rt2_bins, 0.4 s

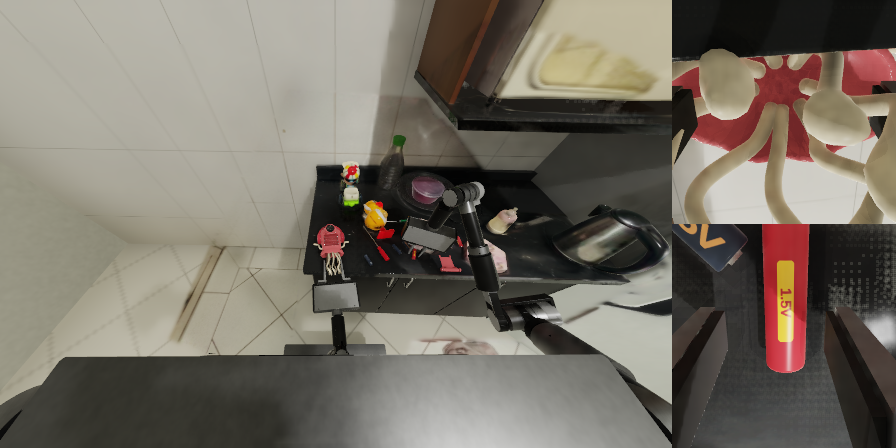R 516 -310 29, 1 1 -100, -36 -93 -1, 28. L 471 8 24, 99 9 7, -9 100 0, 52. Base. Head 0 52. Camera 146 1 665, 63 -1 -78, 0 -100 0

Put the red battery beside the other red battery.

0 127 128 118 128 129 128 168 128 128 128 128 128 128 220 128 128 128 128 128
